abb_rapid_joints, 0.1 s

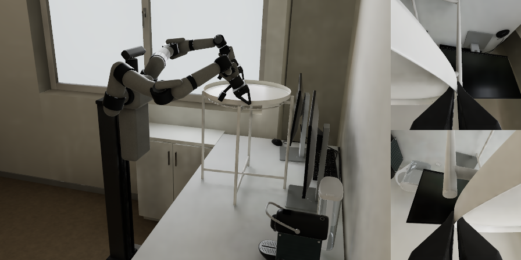R joints -72 15 -33 -80 -50 -66 -76, 555 44 529, 52 17 -84, -31 95 1, 4. L joints -57 96 -29 -102 -52 -63 -34, 423 454 528, 50 16 -85, -30 95 0, 4. Camera 927 -1647 1020, -33 88 -34, 94 35 0
T_ROB_R: MoveAbsJ [-72.5,14.8,-32.9,-79.8,-49.8,-65.8,-76.1], vmax, fine, tool0;
T_ROB_R: g_MoveTo 3.9;
T_ROB_L: MoveAbsJ [-57.0,96.0,-29.1,-101.7,-52.3,-63.3,-33.9], vmax, fine, tool0;
T_ROB_L: g_MoveTo 3.8;

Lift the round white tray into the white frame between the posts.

T_ROB_R: MoveAbsJ [-70.5,15.4,-33.3,-81.5,-51.1,-64.9,-75.5], vmax, fine, tool0;
T_ROB_R: g_MoveTo 0.0;
T_ROB_L: MoveAbsJ [-56.3,97.2,-30.5,-103.5,-53.5,-60.8,-32.2], vmax, fine, tool0;
T_ROB_L: g_MoveTo 0.0;
